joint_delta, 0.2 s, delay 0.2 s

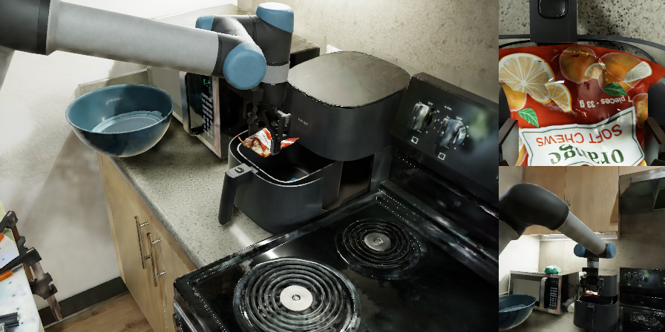R joints -198 -60 76 -102 -92 158, 676 -87 187, -8 -1 -100, -8 100 0, 71. Camera 123 -902 787, 44 70 -56, 85 -53 0

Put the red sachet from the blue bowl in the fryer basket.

R507575504389512506460
